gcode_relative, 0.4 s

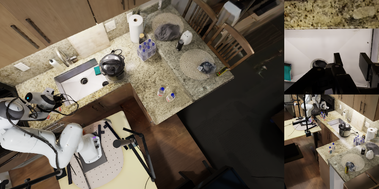R -98 465 223, 20 14 -97, -98 0 -20, 30. Camera 412 -154 1458, 13 27 -96, 90 -44 0

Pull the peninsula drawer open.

G91 G1 X157.1 Y-18.2 Z-63.3 A-10.1 B-13.6 C-4.9 S30.3
